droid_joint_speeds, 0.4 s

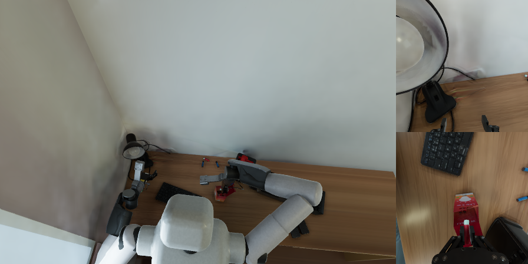R joints 121 44 -133 -120 56 49 36, 324 -146 163, 4 4 -100, 100 4 4, 9. L joints 31 30 -11 -128 -34 41 3, 401 293 127, 81 -10 -58, -13 -99 0, 70. Camera -89 -8 1362, 54 2 -84, 9 -100 3

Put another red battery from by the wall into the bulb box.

[-0.21, -0.01, 0.03, 0.04, -0.05, -0.01, -0.12, 1.00, 0.00, 0.00, 0.00, 0.00, 0.00, 0.00, 0.00, 0.00]
